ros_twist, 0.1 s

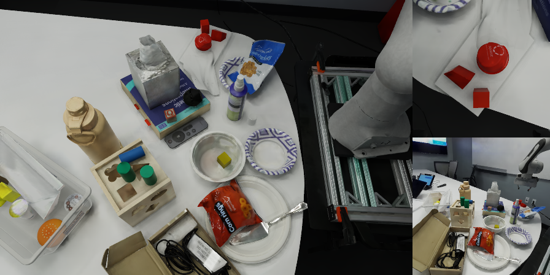R 451 -405 177, 2 -2 -100, 97 26 2, 78. Camera 410 420 777, 2 -45 -89, -100 -5 1

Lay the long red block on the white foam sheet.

twist: {linear: {x: 0.000, y: 0.000, z: 0.000}, angular: {x: 0.00, y: 0.00, z: 0.00}}
gripper: {position: 0.078}
